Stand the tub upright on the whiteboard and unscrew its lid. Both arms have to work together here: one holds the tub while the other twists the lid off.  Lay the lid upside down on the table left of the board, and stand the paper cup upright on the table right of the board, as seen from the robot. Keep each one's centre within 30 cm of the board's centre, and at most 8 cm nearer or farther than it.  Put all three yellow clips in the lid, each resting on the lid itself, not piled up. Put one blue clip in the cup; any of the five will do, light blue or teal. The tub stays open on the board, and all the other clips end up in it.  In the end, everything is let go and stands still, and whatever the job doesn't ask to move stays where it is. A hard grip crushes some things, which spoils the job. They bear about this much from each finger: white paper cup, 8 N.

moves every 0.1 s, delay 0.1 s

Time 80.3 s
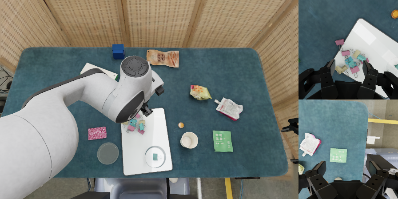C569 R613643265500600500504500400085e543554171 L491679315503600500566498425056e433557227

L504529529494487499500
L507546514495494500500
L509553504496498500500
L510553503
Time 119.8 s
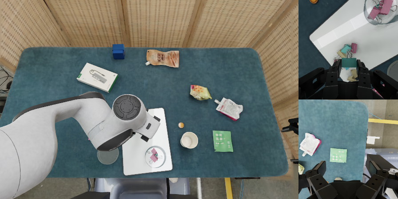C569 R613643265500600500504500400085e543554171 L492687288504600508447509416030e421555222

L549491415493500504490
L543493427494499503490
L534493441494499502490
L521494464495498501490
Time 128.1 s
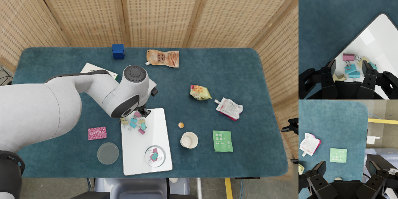C569 R613643265500600500504500400085e543554171 L489701312499600495576498436053e428566245

L511492514503498497500
L509493512502499497500
L507495508
L503498504
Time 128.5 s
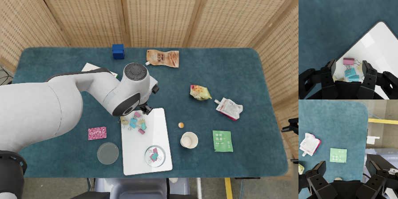C569 R613643265500600500504500400085e543554171 L491699316501600498578498437053e429566245

hold
hold
hold
hold
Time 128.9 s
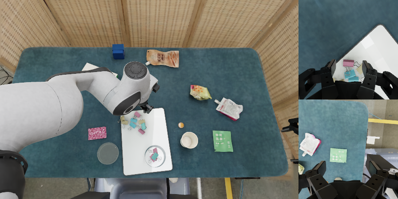C569 R613643265500600500504500400085e543554171 L492699316502600498578497437053e429566245

hold
hold
Le513496493
Le526493486
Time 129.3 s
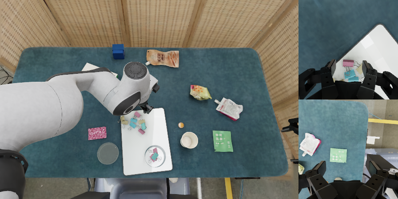C569 R613643265500600500504500400085e543554171 L492699316503600497577496437053e431566245

L499498499e537490479
L500494499
L501491498
L499492498
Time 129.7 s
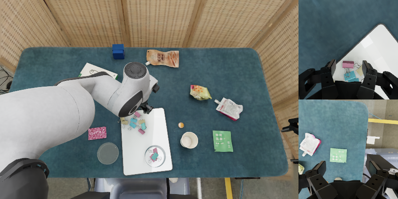C569 R613643265500600500504500400085e543554171 L493699316502600498577497436053e437565242

L494497498
L492502498
L495504498
L500504498
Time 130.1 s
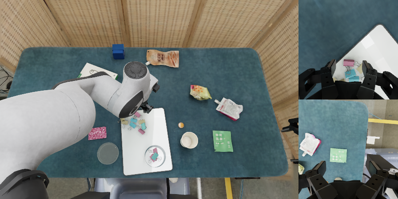C569 R613643265500600500504500400085e543554171 L491698316501600498577498437053e439564240

L504502499
L505501500
L504501501
L502501502
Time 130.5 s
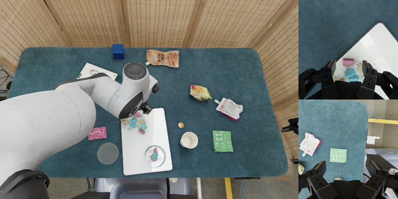C569 R613643265500600500504500400085e543554171 L492698315502600498577497436053e439564240

L500501502
L500501502
L500501502
hold
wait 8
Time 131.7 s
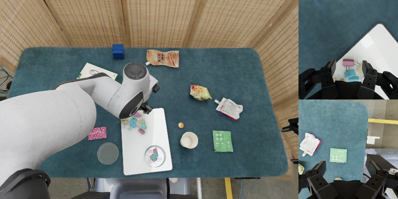C569 R613643265500600500504500400085e543554171 L492699316502600498577497436053e439564240

hold
hold
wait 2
L500502499500500500490
L500505500500501501490
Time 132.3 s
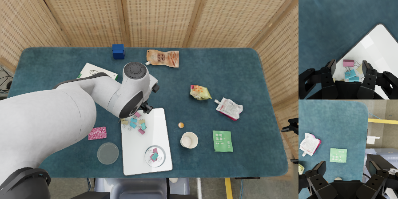C569 R613643265500600500504500400085e543554171 L492699316502600498577497437050e439564241

L500514501501503501493
L500521503502505502500
L500526503502505502500
L500529503502504503500
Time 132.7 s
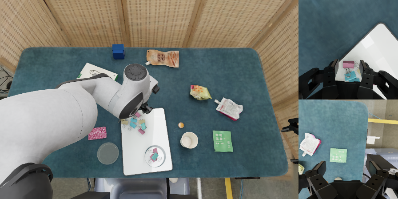C569 R613643265500600500504500400085e543554171 L492703316502600498575498434043e439566243

L500527503502503502500
L501524504
L501516503
L500510503
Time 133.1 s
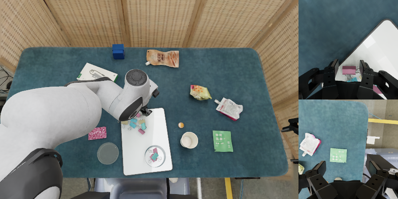C569 R613643265500600500504500400085e543554171 L492710316501600498573498432043e440569247

L498504501
L496501498
L493499496
L491499492
